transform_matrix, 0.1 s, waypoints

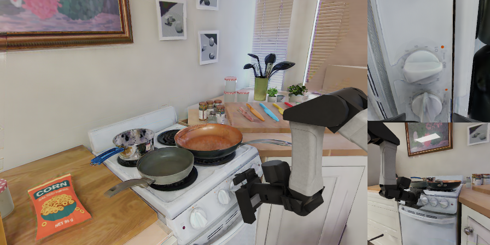R 496 -115 -43, 92 0 -39, 39 -7 92, 74. Camera 150 441 438, 71 -62 -34, -68 -73 -7
matrix: 0.027 0.393 0.919 0.496 0.998 -0.069 0.000 -0.115 0.063 0.917 -0.393 -0.043; gripper: 0.074

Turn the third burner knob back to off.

matrix: 0.025 0.399 0.917 0.494 0.998 -0.065 0.001 -0.112 0.060 0.915 -0.400 -0.044
